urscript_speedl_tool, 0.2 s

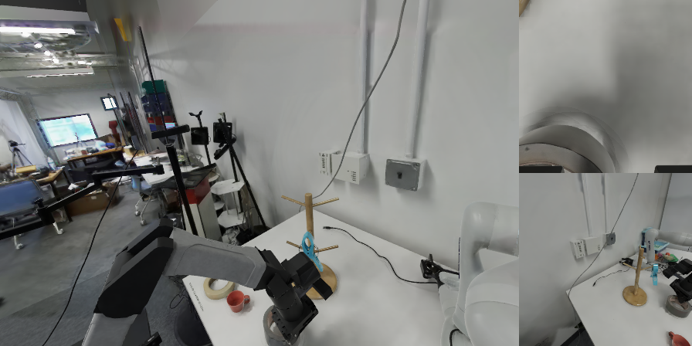R 0 585 356, 26 96 14, 47 1 -88, 13. Camera 641, -4 33 94, 99 13 0

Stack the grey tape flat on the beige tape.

speedl(in_tool([-0.068, -0.113, -0.054, 0.02, -0.01, -0.01]), a=5)
rq_move(255)
